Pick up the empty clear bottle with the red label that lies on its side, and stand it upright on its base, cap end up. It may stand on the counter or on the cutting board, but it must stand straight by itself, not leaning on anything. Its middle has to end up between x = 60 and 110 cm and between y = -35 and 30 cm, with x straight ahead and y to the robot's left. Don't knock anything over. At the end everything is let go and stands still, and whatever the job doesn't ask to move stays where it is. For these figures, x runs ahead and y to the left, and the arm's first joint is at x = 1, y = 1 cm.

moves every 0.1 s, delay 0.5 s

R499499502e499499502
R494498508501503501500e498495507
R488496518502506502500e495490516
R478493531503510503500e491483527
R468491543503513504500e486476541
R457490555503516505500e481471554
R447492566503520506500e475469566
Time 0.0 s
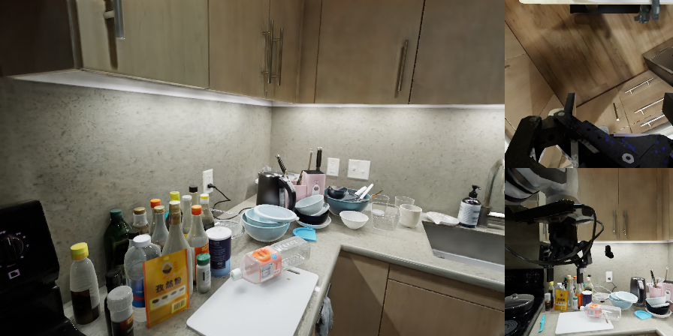C512 R615528320507600499414506449088e649454209

R439496575503523507500e468469577
R432501583503526508500e461472585
R425508590503528509500e454478592
R419516595503530509500e447486597
R413525598503531510500e440496600
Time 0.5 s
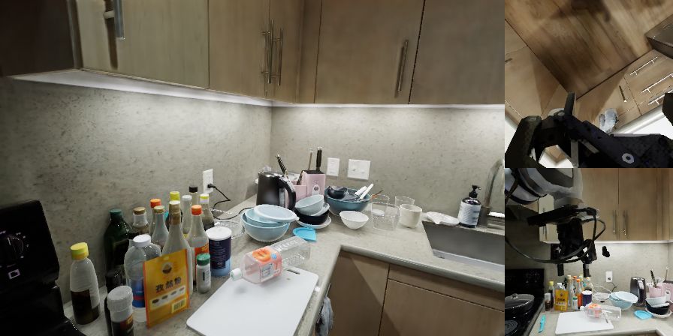C512 R607526333503600505408505462088e645449219

R408534598503532510500e434507600
R433527572501523507500e450509574
R430534570501523508500e448518572
R425541571503526510500e445527571
R413551575504530513500e437538573
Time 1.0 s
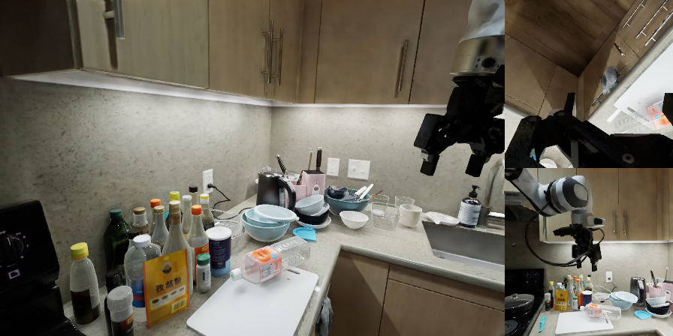C512 R581528364494599513400495495088e632442246

R405565573504531513500e430550573
R430551554502522509500e446541554
R432556550502522509500e446549550
R433559547503523511500e447555545
R427567545503526513500e445564542
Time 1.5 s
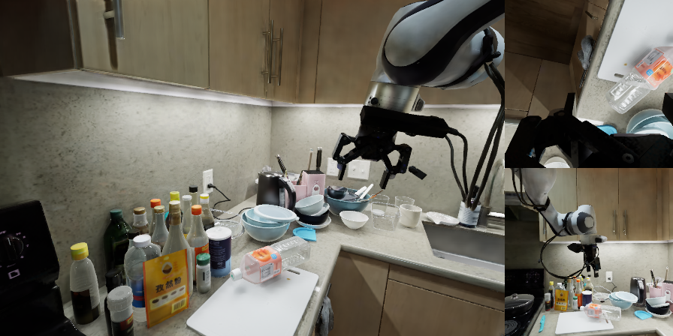C512 R554543390488597521405483527088e614447273

R425576539503525513500e443572539
R428580532503524513500e446576533
R435577526503522513500e452576526
R444569520502520512500e459571519
R454559516502517511500e467564514
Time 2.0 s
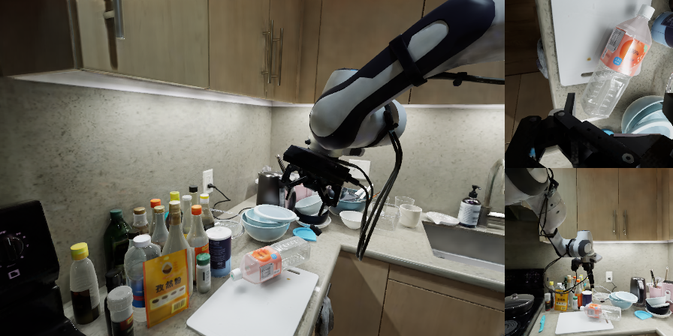C512 R526569407482594529423468555088e593466293

R462547513502514509500e474555509
R471534511502511508500e481544506
R480521510502508506500e487531503
R487509509501506504500e492519501
R493501508501504502500
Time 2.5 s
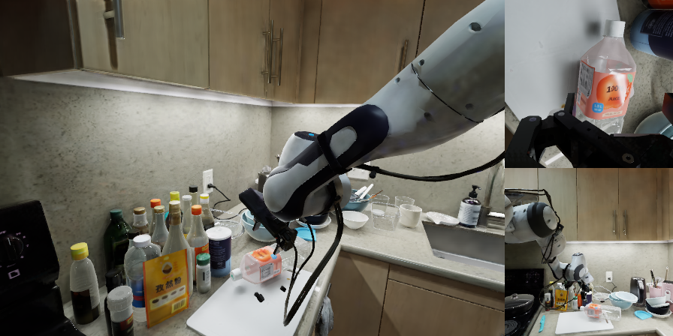C512 R506595412477591535442458570088e580486301

R495497507501503501500
R497497505
R497499503
R497500502
R498501501
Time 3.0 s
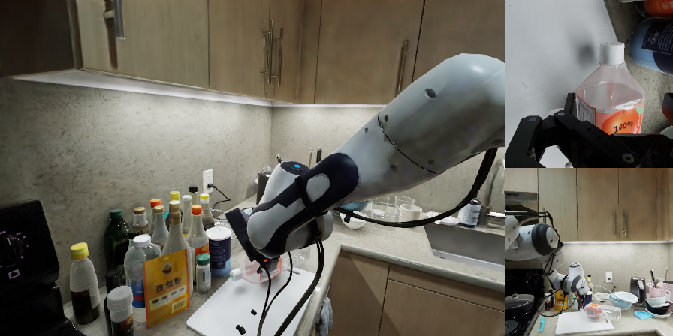C512 R500605413475589538450454574088e574497303

hold
hold
hold
hold
hold
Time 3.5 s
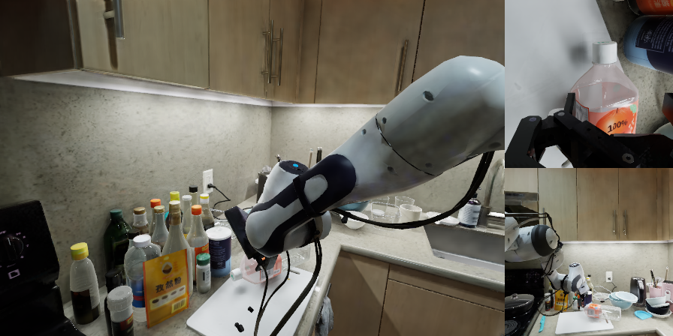C512 R499604414475588540452453574088e574498303

hold
hold
R490509494499499500500
R480518488
R476521487500498501500
R474530494500498501472
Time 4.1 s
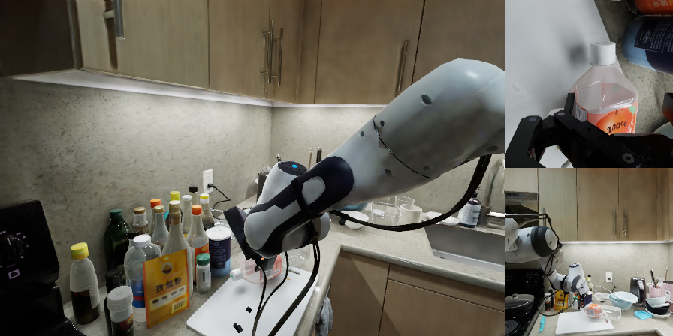C512 R499605415475588540452453574088e573499303

R476537504501498501472
R482533510501498501475
R486530513501499501485
R489524515501499501495
R492516515
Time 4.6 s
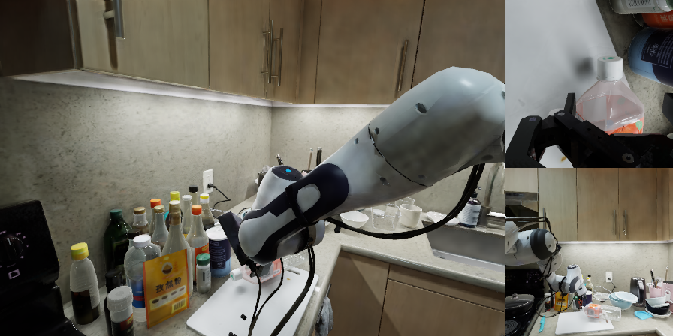C512 R493610411475589538451454574086e571504303

R495510513
R497504510
R499501508
R500499506500500500460
R501499505500501500460
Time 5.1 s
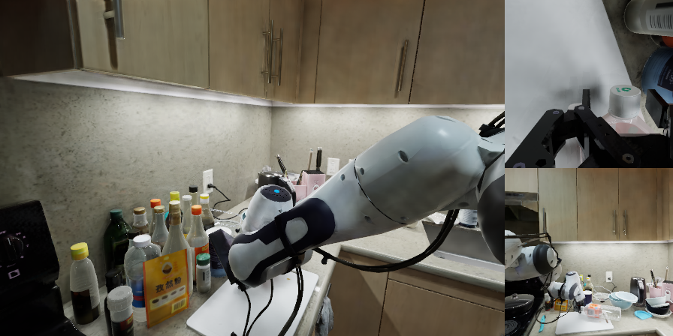C512 R488621412474589538450455573060e570516304

R502500505500501500460
R503500504501500500460
R502501503501500500462
R502501501501500500468
R501501501501500500469
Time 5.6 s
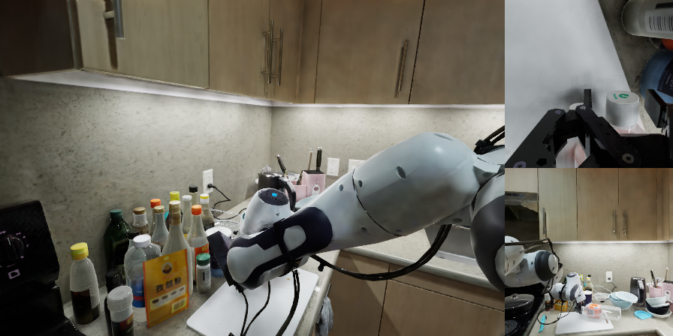C512 R487621414474589538450454573048e570520305

R500501500501500500469
hold
hold
hold
hold
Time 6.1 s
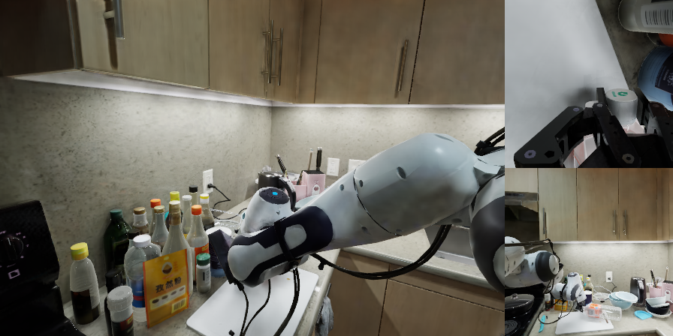C512 R488621415474589538450454574032e571521305

R502490501499500502490
R505480501498500504490
R511461503495501508490
R517444503493501512490
R523427501490500516490
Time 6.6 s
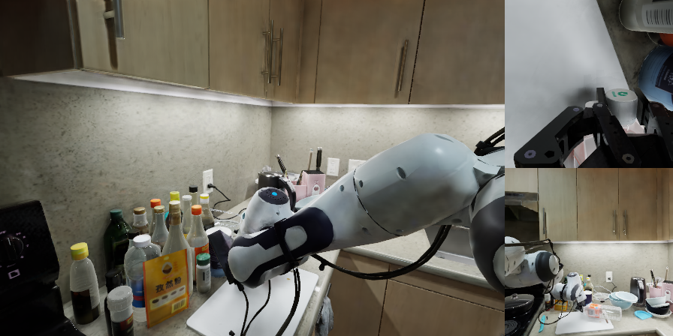C512 R488621415474589538450454573032e571520306

R527417497487500520490
R528418492486500521490
R528422488486499522490
R525430483486499522490
R523437481485498522490
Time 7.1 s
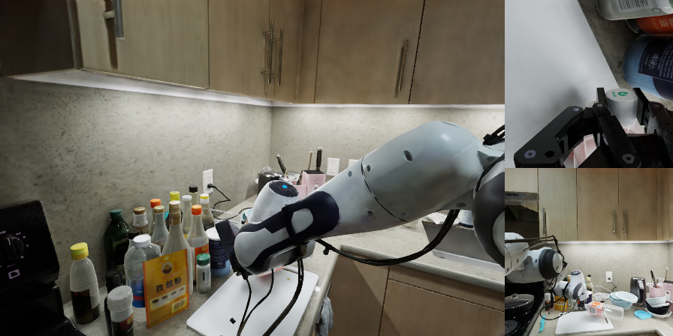C512 R492609421463586536461450577032e579511310

R520442480485498521490
R518444481486498522490
R515447481486498522490
R513449482487498522490
R510452483487499523490
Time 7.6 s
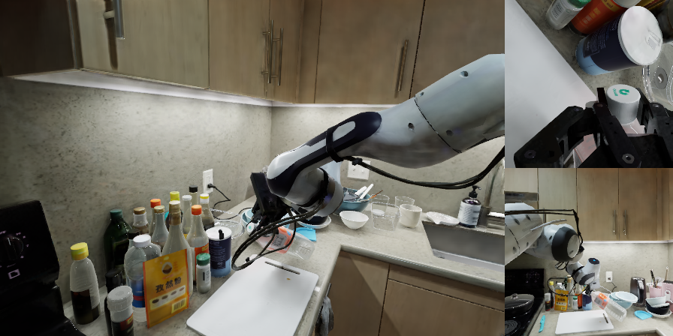C512 R501584426442576528478452585032e595494316

R508454484487499523490
R506458484488499523490
R504461484488499523490
R502465485488500524490
R499470487488500525490
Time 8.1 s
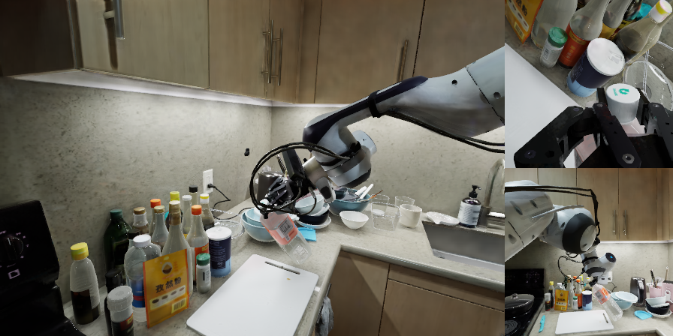C512 R508566426422560519494462592032e611487319

R497476488489501525490
R495480489489501526490
R494484490489501526490
R494487490489501526490
R494490492491501524490
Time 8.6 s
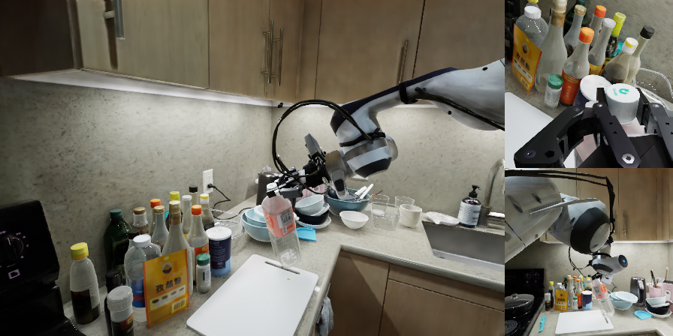C512 R512553426409538515506477597032e623486321

R494492493492501522490
R494491493495501515490
R494490494498500510490
R494487495500500507490
R494486495501500505490
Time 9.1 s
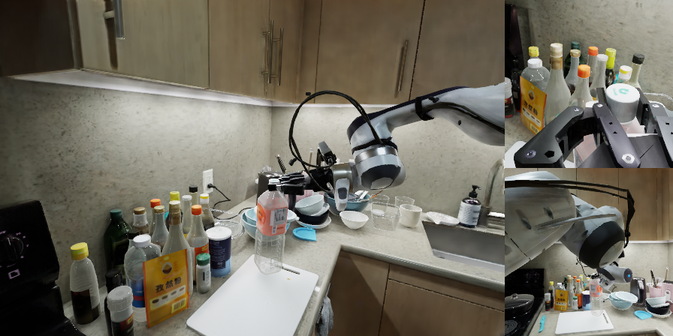C512 R512550425402513515514495599032e631492324

R494487495501500504490
R495489495501499504490
R496492495501499503490
R498495496
R499498498
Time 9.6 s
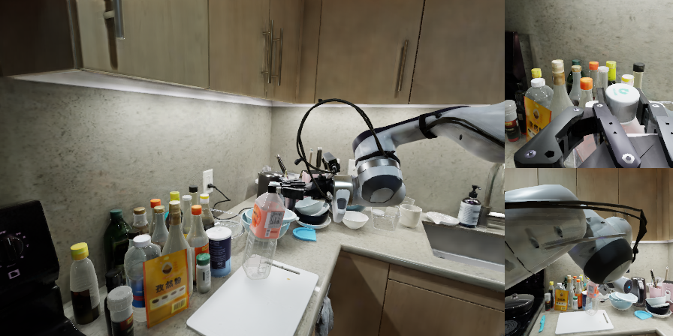C512 R512551424401504516516501599032e634497326

R500500498
R500501498
R500501498
R500501498
R500501498
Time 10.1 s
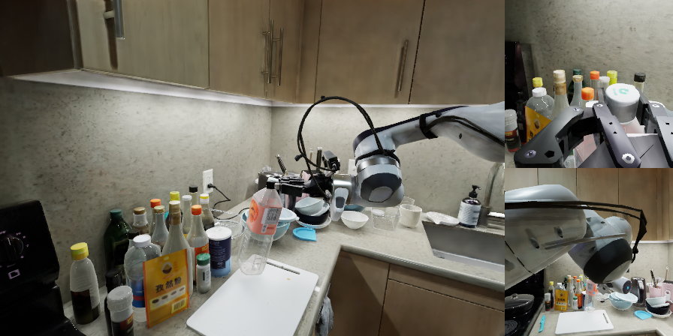C512 R510548423401499515515501599032e634497326

R500501498
hold
hold
hold
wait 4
R500505501499500495490
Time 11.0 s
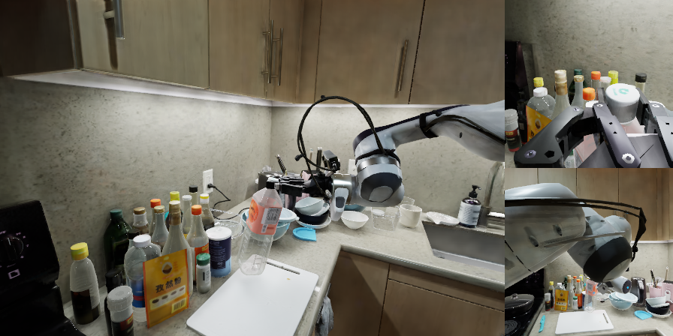C512 R510548423401500515515500599032e634496325

R500510501499500490490
R500514501498500485490
R500516500497500482490
R499517500498500485490
R499517499498500489490
R500517499499500493490
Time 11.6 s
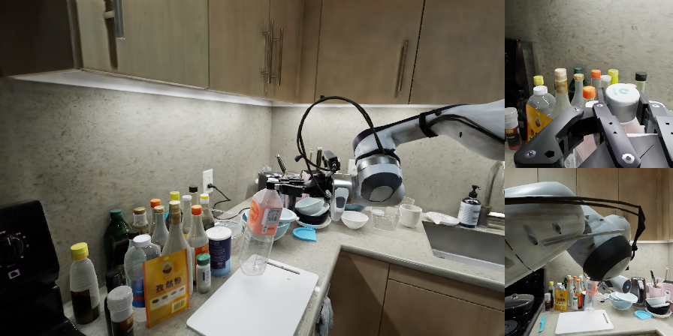C512 R511549423401502515515500599032e632495325

R501518500499500495490
R501516500499500496523
R500512500499500497523
R499510500499500497523
R498509500499500497515
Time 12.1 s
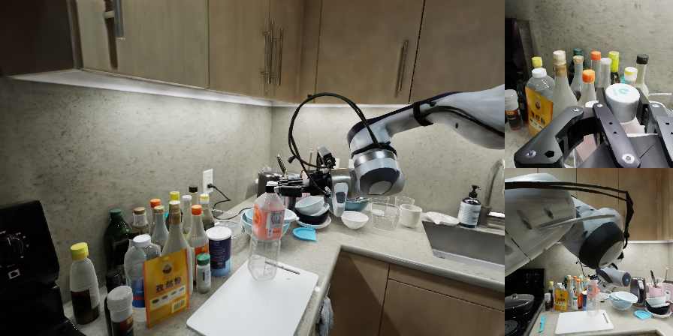C512 R510553423402514515515500599032e629491324

R498509500499500497506
R498509500
R498508500
R498505501
R498503501
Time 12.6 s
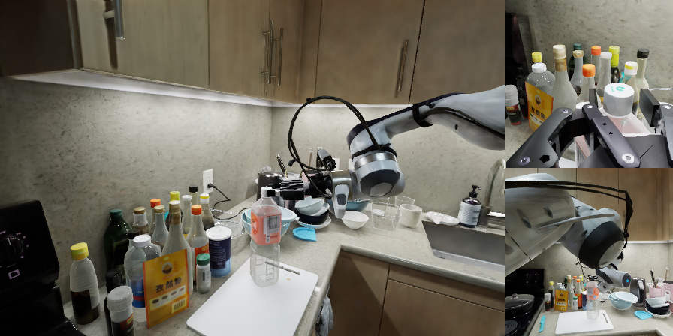C512 R511554423402515515515500599055e629491324

R499501502
R499500502
R500499502
R506492502500501502534
R511486502501501502534
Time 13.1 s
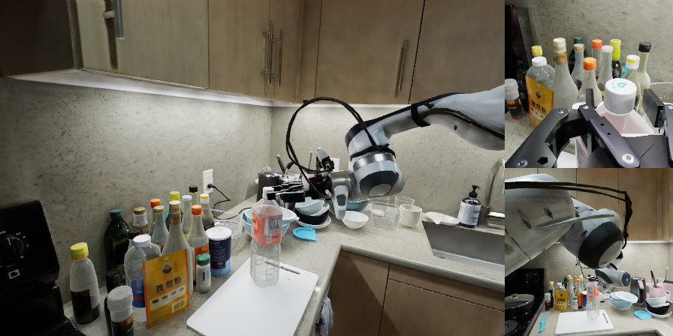C512 R511556422403519514515500599054e628491324

R522473500501500501532
R531463496501500500522
R537451490500499499513
R541443484
R536448481499497498500
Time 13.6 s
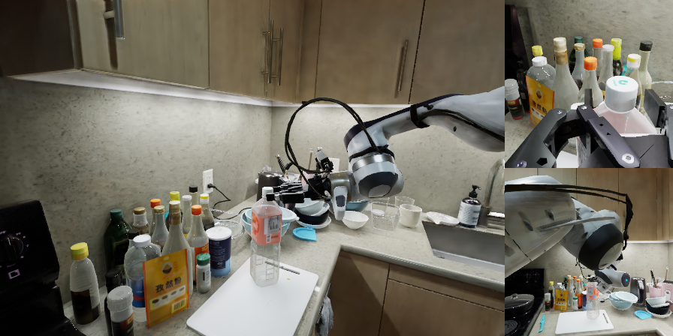C512 R511555423403518515515501599066e630490323

R529458479499497498500
R518476480499497498500
R510489481499497498500
R505497484499497499500
R503499486
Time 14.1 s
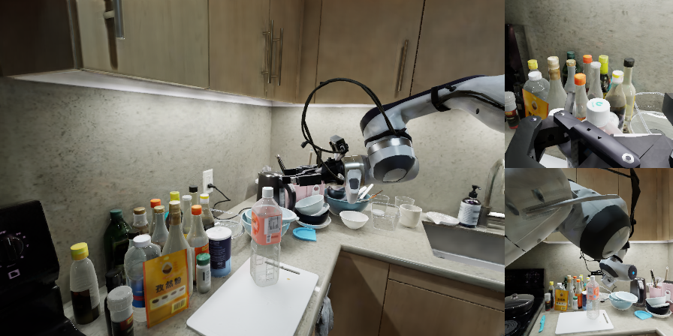C512 R522539426403515517518500598088e635484320

R504498488
R504496490
R505496492
R504497495
R503498497
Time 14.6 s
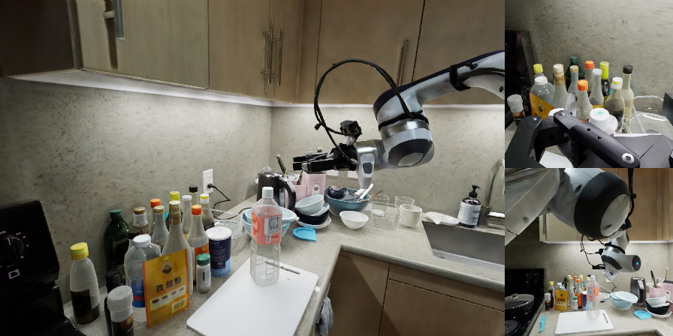C512 R525534423403517516517500599088e638477315

hold
hold
hold
R498501501
R498501502
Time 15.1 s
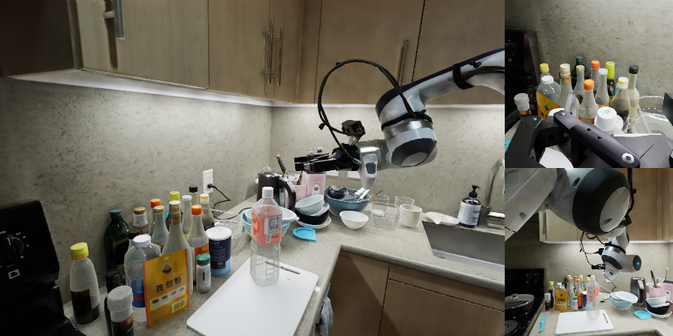C512 R526533421402517514514500599088e638476314

R498501502
R498500502
R498500502
R498500502
R499500502
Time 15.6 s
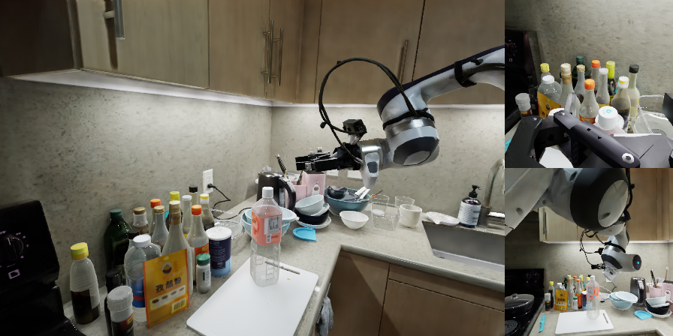C512 R526533420403517514515501599088e638474313

R499499502
R500499503
R500499503
R500499502
R499500502
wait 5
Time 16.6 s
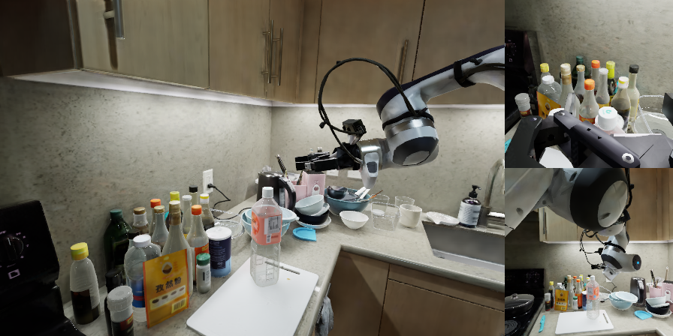C512 R526533420403517514515501599088e638475314

hold
hold
hold
hold
hold
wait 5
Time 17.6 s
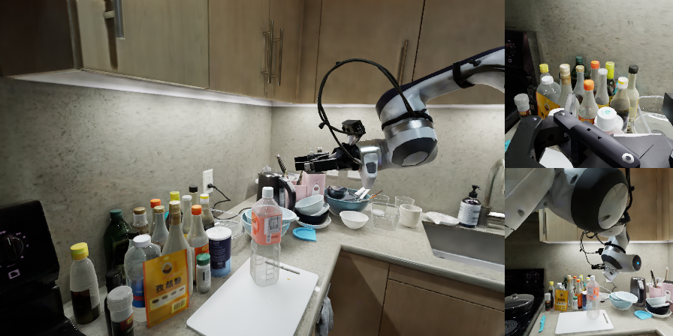C512 R526533421403517514515501599088e638475314

done
